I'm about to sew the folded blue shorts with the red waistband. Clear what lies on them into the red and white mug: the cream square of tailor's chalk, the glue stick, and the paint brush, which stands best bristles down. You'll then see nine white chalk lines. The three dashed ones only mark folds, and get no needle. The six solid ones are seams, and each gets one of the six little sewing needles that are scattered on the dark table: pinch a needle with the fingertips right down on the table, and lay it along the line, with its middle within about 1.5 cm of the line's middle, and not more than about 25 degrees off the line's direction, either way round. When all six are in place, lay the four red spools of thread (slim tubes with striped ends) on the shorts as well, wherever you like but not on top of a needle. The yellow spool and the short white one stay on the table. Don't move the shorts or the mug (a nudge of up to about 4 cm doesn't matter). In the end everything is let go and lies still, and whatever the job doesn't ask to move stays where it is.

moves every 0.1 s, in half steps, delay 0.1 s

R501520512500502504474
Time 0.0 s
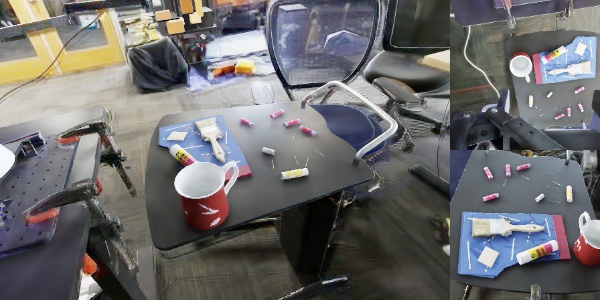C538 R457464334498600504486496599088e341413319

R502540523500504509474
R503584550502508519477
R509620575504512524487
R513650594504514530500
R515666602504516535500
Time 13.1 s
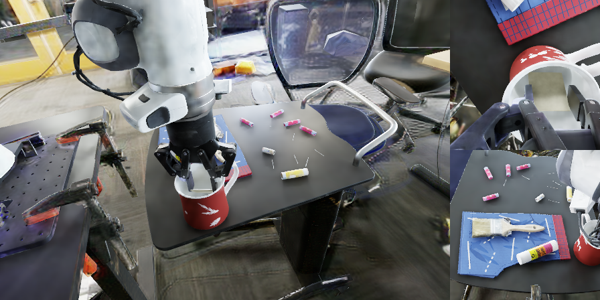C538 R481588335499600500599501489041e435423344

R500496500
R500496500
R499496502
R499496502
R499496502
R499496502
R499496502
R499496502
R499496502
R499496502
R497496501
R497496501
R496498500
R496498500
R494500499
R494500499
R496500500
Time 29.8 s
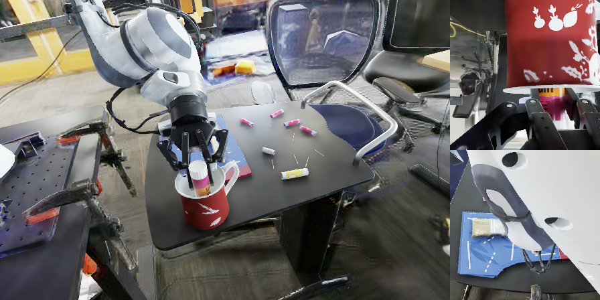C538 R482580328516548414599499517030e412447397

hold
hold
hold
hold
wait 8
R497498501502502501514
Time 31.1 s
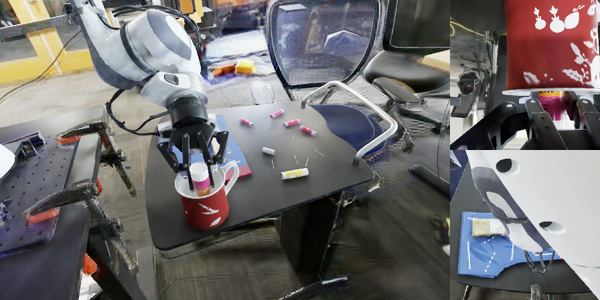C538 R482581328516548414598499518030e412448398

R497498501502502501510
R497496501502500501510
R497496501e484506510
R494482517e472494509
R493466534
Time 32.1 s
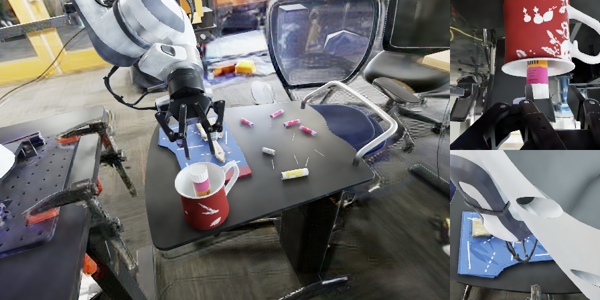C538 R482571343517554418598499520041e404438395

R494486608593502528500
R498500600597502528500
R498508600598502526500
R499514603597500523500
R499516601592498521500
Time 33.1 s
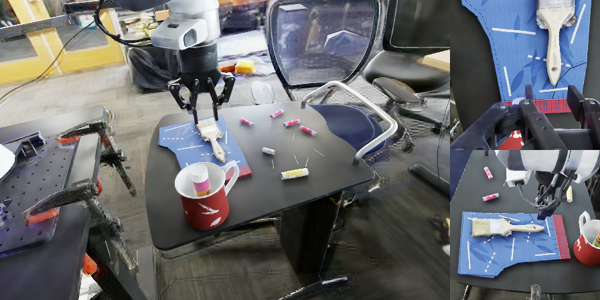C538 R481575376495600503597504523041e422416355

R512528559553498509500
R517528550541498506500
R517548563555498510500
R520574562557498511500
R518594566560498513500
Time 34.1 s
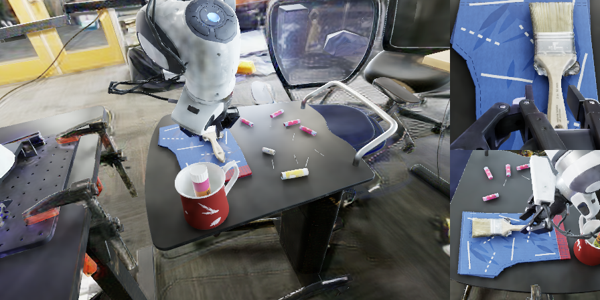C538 R481593386485586550596501527041e447434332

R517494534510502502500
R515492529508502502500
R512494526507502503500
R510496522505502503500
R505500513
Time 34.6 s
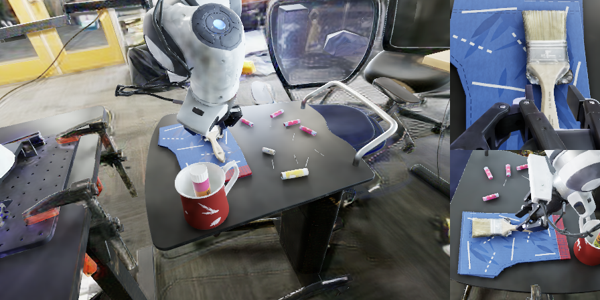C538 R483593389485584553596500527041e448436332

R501504507
R499504502
hold
hold
hold
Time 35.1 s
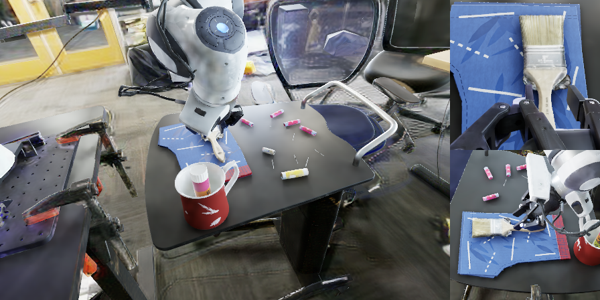C538 R483594391485583554596500527041e449437332

hold
hold
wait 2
R498516499
R498534499
R499546502
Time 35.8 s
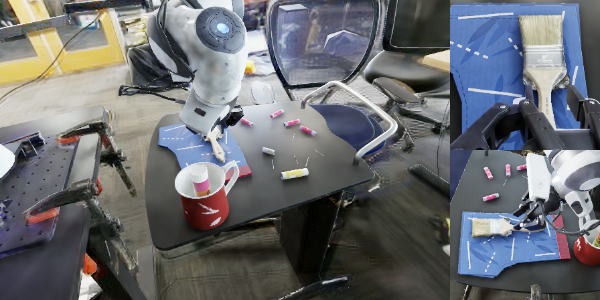C538 R483594391484583554596501526041e449437332

R500554500
R503544499
R505532498
R506520496500496496500
R507512494499496493500
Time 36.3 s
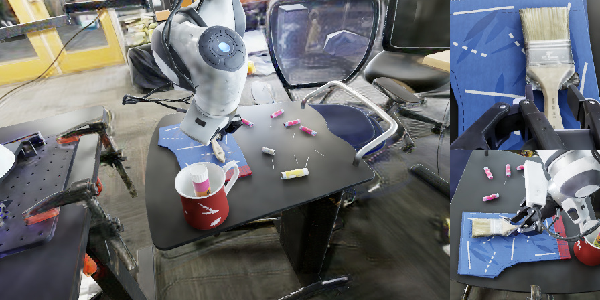C538 R482600392483582554597503525041e452442331

R505510494499496493500
R503510493499496493500
R502508496
R500506500
hold
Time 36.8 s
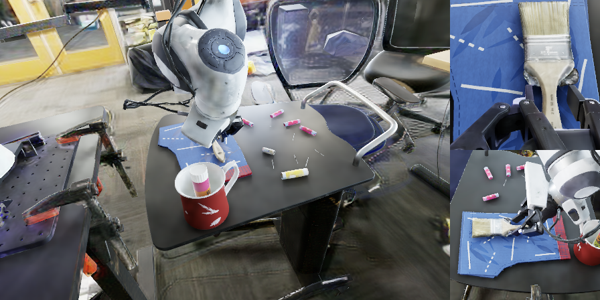C538 R483601391485583554596501526041e453443331

hold
hold
hold
hold
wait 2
R500498500500500500460
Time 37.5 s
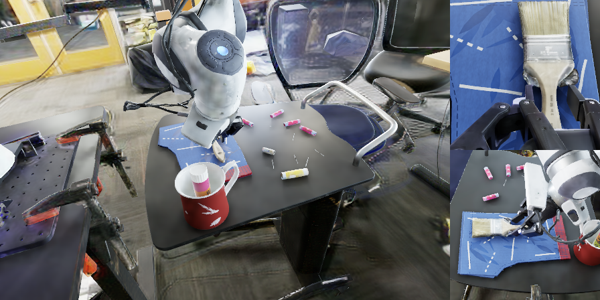C538 R483601391485583554596500526041e453443331

R500498500500500500460
R500498500500500500463
R500498500500500500472
R500498500499500502479
R500498500499500502479
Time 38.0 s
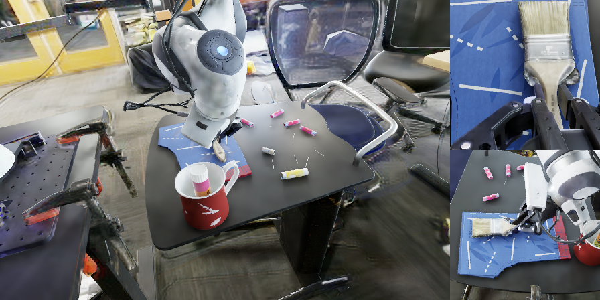C538 R483601391485583554596500526021e452442331

R500498500499500502479
hold
R498474499
R499450497
R497398488487500499490
R491352476475500497490
R480324453450500494490
R472350456453500496490
R466354449443502494490
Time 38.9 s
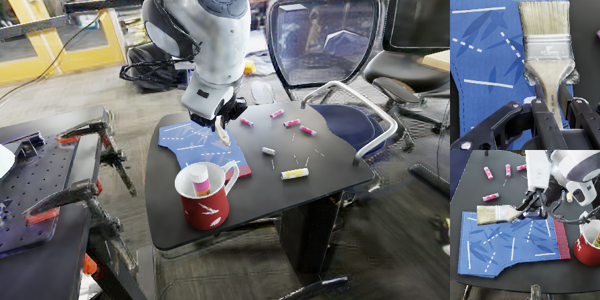C538 R487586388488589544597500526021e443430336

R462386454454504494490
R465392442448504493490
R468406445454506494490
R471400443450506494490
R473408448455508492490
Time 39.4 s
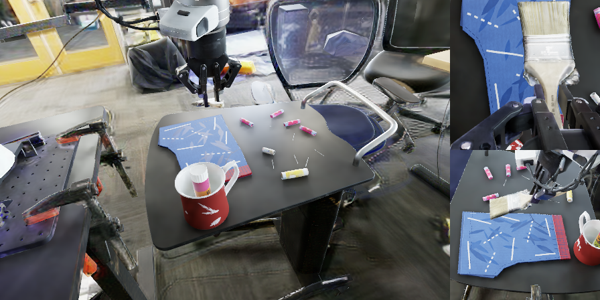C538 R485566381494599514596503526021e420413346

R476396434445508490490
R478418443454508490490
R481400427441508486490
R480400405429508482490
R486396383416508476490
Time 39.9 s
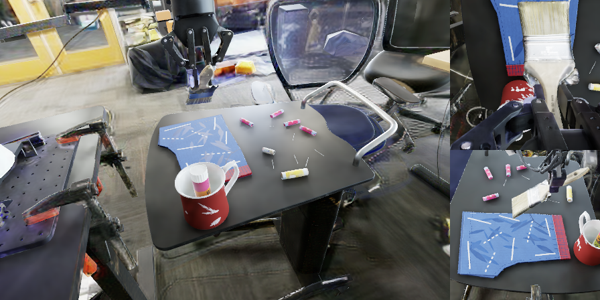C538 R483550370499598480597505523021e407406343

R493412367411506472490
R495432359411506472490
R497458369420504474490
R497476382429504478490
R500502414447502482490
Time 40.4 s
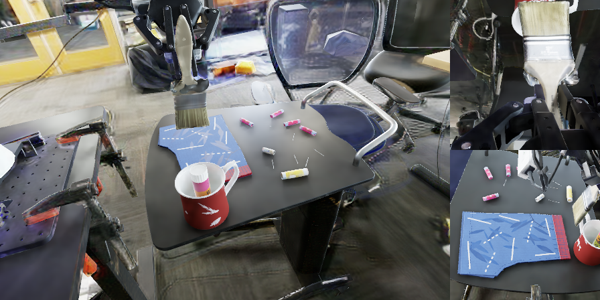C538 R481536345510573432598503518021e402404342

R501520441462500487490
R504520469476498491490
R502510486485498493490
R504500495491498496490
R507492499494498495490
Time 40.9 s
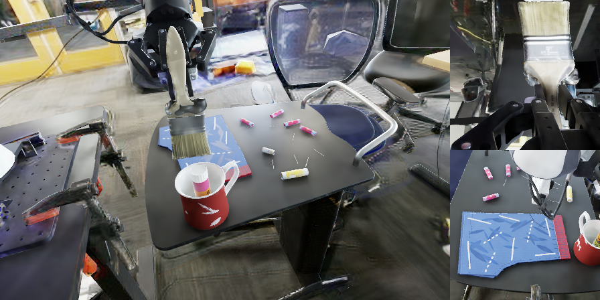C538 R480539335513558420599501516021e408407347

R507490499494498495490
R509490500494498495490
R506492501
R504496502
hold
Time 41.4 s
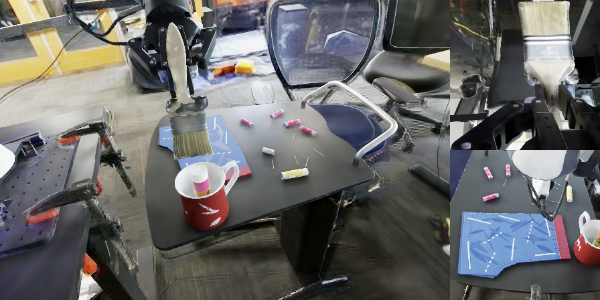C538 R480538335514556418599500517021e408407347

hold
hold
hold
hold
hold
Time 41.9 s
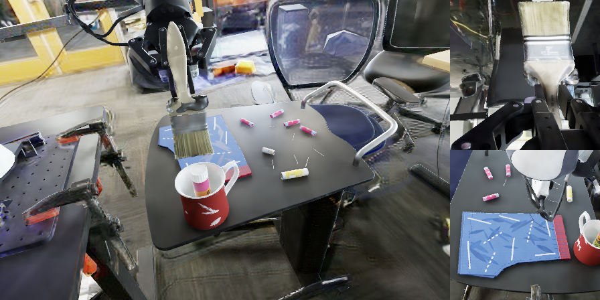C538 R480538335515555418598500517021e409408348

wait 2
R503524503
R504546506
R504578506
R503604508
R504620506
R505626504
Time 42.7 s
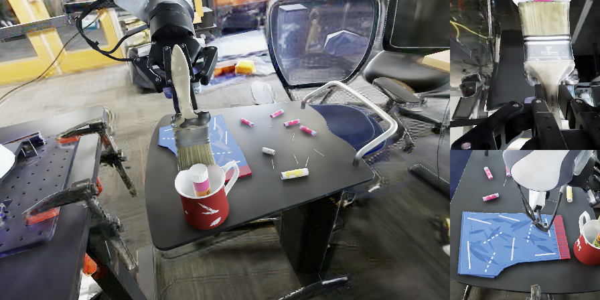C538 R480547336515555418598499518021e414411352

R507618503
R508608502
R509586500e543552549
R509568500e528542544
R509542500
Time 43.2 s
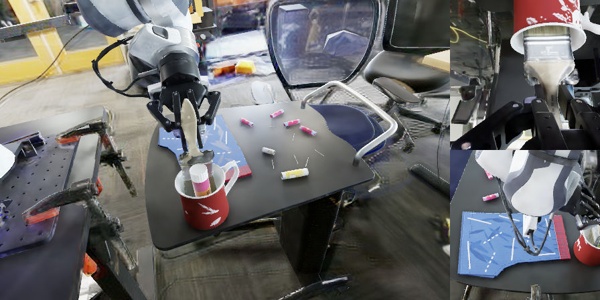C538 R480565336515554417598500518021e426421361

R507522503
R505510504
R501506503506502501490
R499504502506502501490
R497506501506502501490
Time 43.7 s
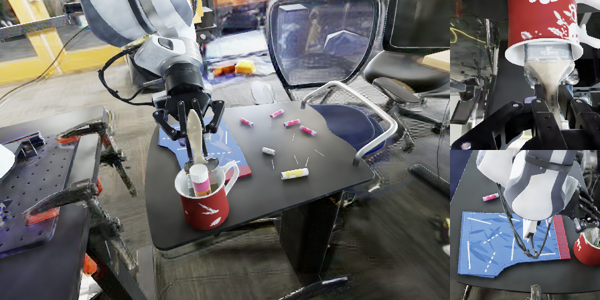C538 R481569336515554417598500518021e428425365

R495504502
R493502501
R493500501
R493498501
R494498499
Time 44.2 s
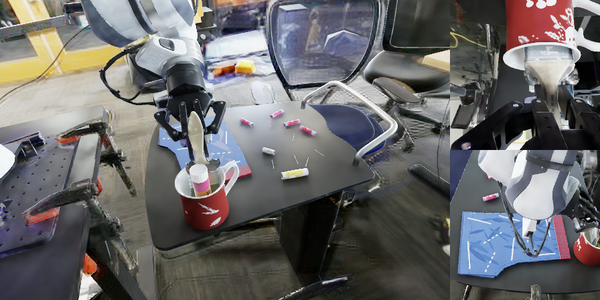C538 R482570336515556418598499517021e428425365

R495498497
R496496498
R498496499
R500496500
R500496500
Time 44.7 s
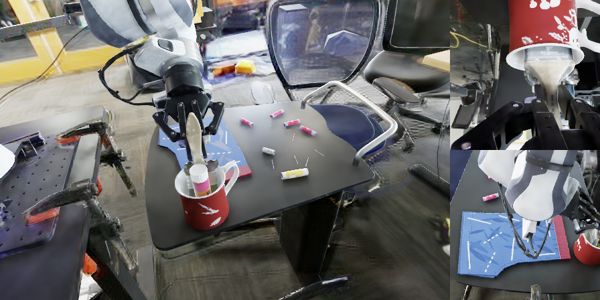C538 R481570336515556418599499517021e428424365

R500496500
hold
hold
hold
hold
hold
